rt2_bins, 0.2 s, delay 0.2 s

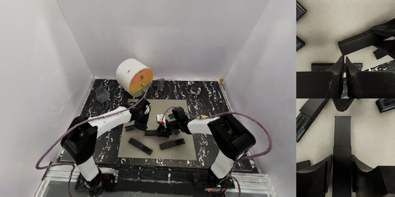R 264 -36 37, 0 88 -47, 100 0 0, 34. L 270 47 73, 21 -28 -94, -28 -94 22, 0. Camera -81 8 817, 62 2 -78, -1 -100 -3

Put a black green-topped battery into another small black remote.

0 128 127 128 128 128 128 203 131 145 135 136 129 111 255
